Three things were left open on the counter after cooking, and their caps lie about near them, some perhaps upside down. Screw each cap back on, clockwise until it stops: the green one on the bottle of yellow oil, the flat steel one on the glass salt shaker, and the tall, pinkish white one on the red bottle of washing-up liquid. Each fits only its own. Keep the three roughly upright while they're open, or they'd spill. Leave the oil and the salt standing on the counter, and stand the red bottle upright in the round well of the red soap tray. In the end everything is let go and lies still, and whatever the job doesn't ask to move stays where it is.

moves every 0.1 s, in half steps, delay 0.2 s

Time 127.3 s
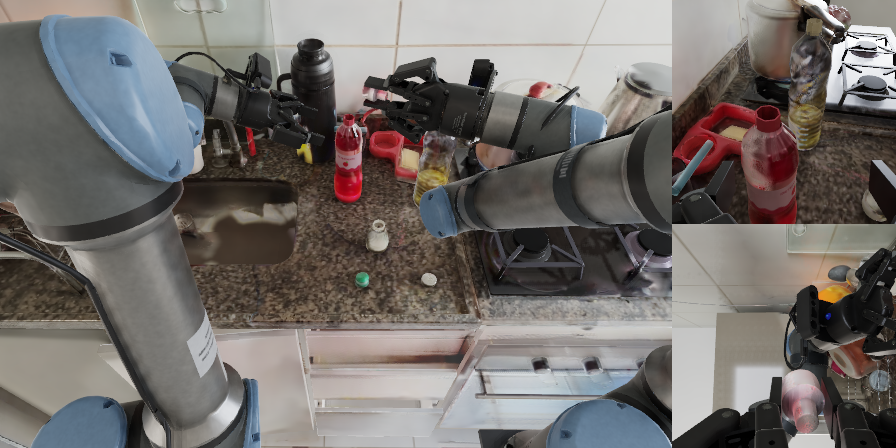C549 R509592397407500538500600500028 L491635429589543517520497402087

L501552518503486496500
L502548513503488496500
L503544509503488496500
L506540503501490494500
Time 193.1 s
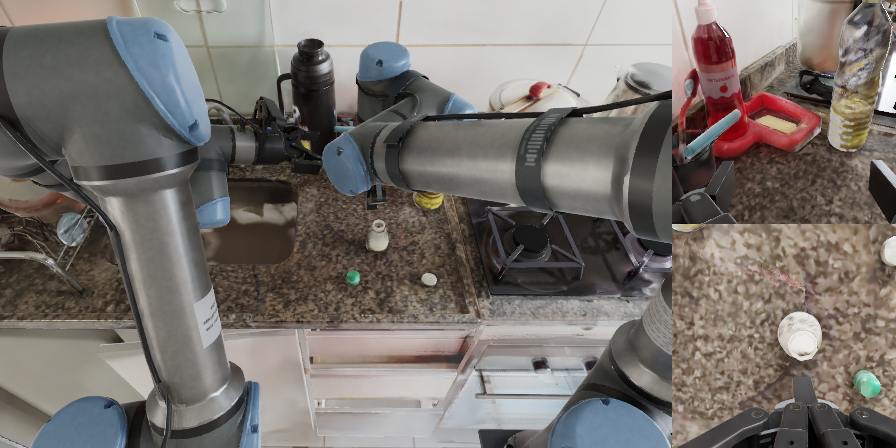C549 R515658396500600500512500401000 L494649432586535538540500408087

R496504489500500500540
R494506479500498500540
R489506472500498500540
R491506472500498500535
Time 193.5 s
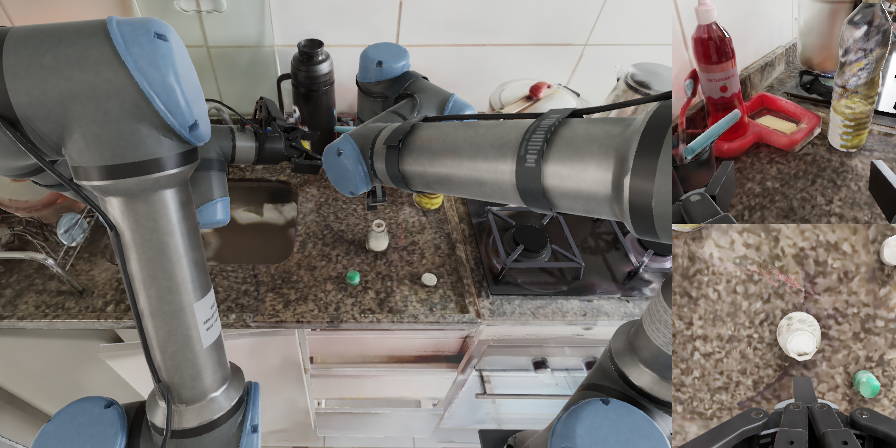C549 R515659395500600500512500401012 L494649432586535538540500408087

R489506472500500500522
R491508472500500500509
R489508472
R489508472
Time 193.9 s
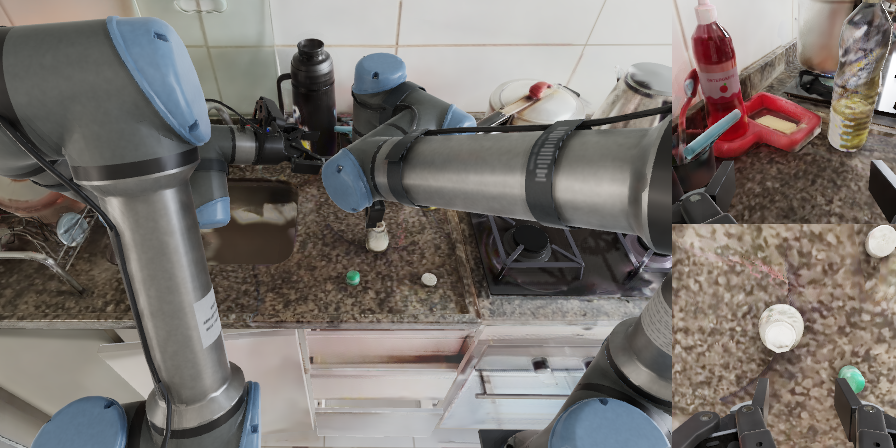C549 R513660389500600500513500401047 L494649432586535538540500408087

R489508472500498500500
R491510474
R491512474
R491512474
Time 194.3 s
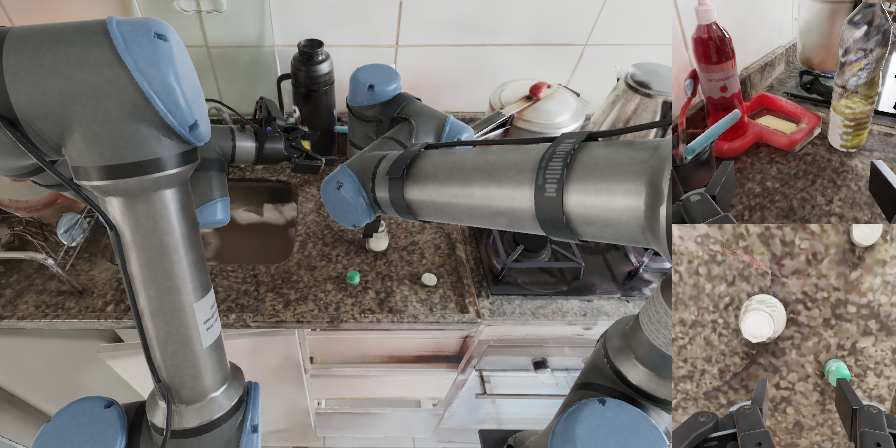C549 R511662384501600500514500401047 L494649432586535538540500408087

R491512474500498500500
R491512474
R490516476
R490516476
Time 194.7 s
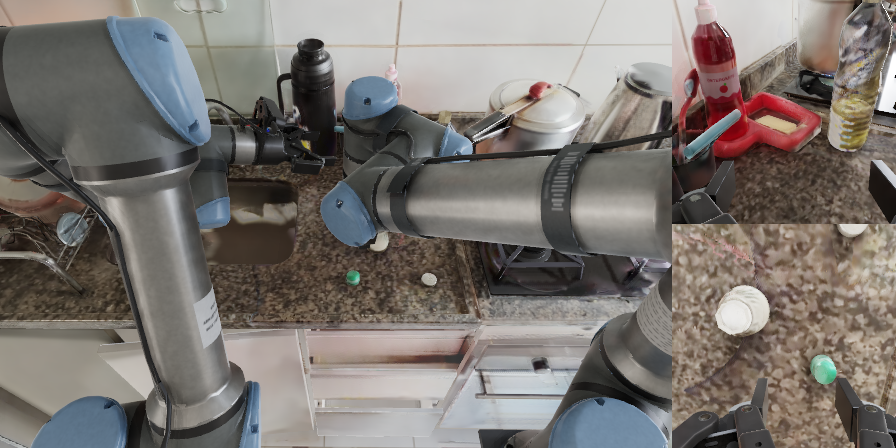C549 R510664380501600500514500401047 L494649432586535538540500408087

R492520478
R492520478500498500500
R496514487
R496514489
